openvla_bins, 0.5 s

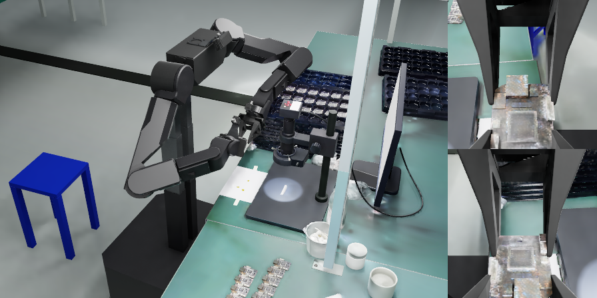R 60 -20 1951, 39 -7 92, 90 25 -36, 36. L 78 -36 1985, -38 83 -40, -90 -24 36, 35. Base. Camera 1295, 0 -83 -56

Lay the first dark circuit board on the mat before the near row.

128 128 128 128 128 128 0 127 127 128 129 130 129 129 128 128 128
